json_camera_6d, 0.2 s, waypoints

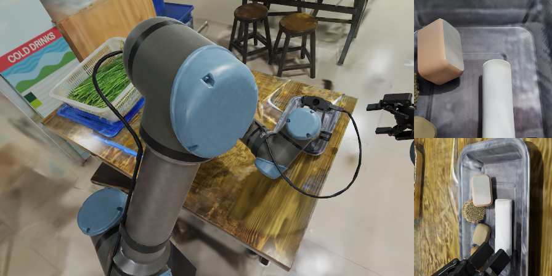R 484 -54 734, -61 2 79, 57 70 42, 88. L 354 -23 859, 44 3 90, 84 34 -42, 36. Camera 743, -14 -61 -78
{"right": {"position": [0.484, -0.054, 0.734], "rotation": [0.549, -0.712, 0.437, 0.572, 0.702, 0.425], "gripper": 0.088}, "left": {"position": [0.354, -0.023, 0.859], "rotation": [0.320, -0.939, -0.129, 0.840, 0.344, -0.419], "gripper": 0.036}}

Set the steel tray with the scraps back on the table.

{"right": {"position": [0.484, -0.054, 0.733], "rotation": [0.550, -0.712, 0.437, 0.571, 0.702, 0.425], "gripper": 0.087}, "left": {"position": [0.342, -0.031, 0.828], "rotation": [0.319, -0.939, -0.131, 0.840, 0.344, -0.420], "gripper": 0.043}}
